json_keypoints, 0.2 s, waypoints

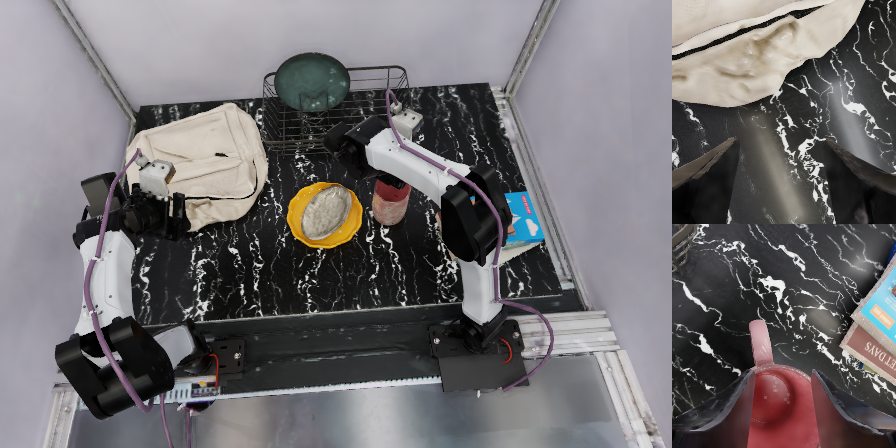R 362 -180 157, 49 -66 -56, -72 -67 16, 40. L 279 343 147, 66 -24 -71, -34 -94 0, 59. Camera -188 -5 932, 48 -1 -88, -7 -100 -2
{"right": {"points": [303.4, -100.1, 225.0, 384.1, -159.6, 152.6, 340.6, -199.8, 162.0]}, "left": {"points": [199.0, 372.2, 231.5, 265.1, 305.6, 146.8, 292.4, 380.2, 146.8]}}

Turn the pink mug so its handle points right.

{"right": {"points": [294.0, -101.3, 248.2, 379.9, -119.3, 161.0, 353.0, -173.3, 166.7]}, "left": {"points": [198.7, 372.0, 231.5, 264.8, 305.4, 146.8, 292.3, 380.3, 146.9]}}
